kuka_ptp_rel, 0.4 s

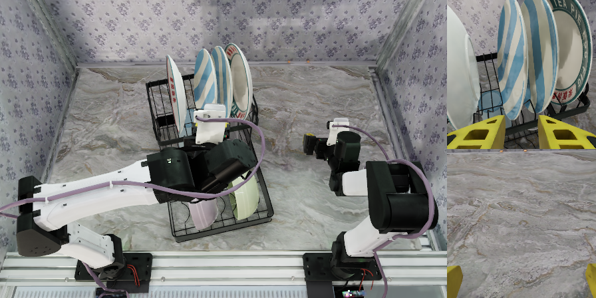R joints -1 89 21 42 -1 1, 377 -308 71, 89 0 -45, 0 -100 -1, 93. L joints -76 81 82 -46 -65 -42, 233 34 341, 95 -3 -31, -5 -100 -3, 21. Camera -186 3 947, 51 1 -86, 0 -100 -1

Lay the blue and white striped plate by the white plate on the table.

L: PTP_REL {A1 0.23, A2 2.14, A3 3.41, A4 0.37, A5 0.46, A6 1.42}
L: GRIP(21.4)
